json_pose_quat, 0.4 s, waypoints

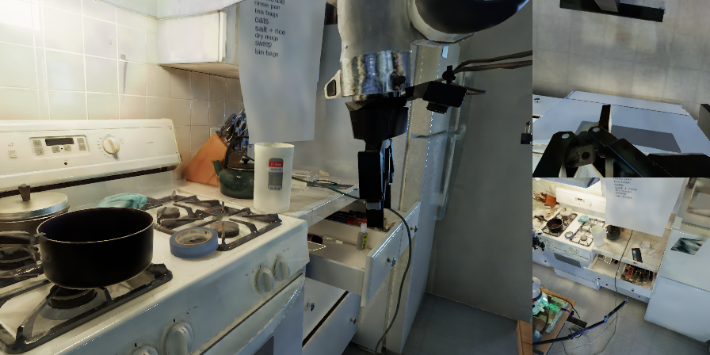R 364 166 176, -14 -8 -99, -15 99 -6, 82. Camera 248 643 317, 54 -82 -20, -83 -56 5
{"arm": {"position": [0.364, 0.166, 0.176], "rotation": [0.070, 0.073, -0.994, 0.034], "gripper": 0.082}}

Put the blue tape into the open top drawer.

{"arm": {"position": [0.521, 0.154, 0.168], "rotation": [0.049, -0.238, -0.970, 0.022], "gripper": 0.057}}
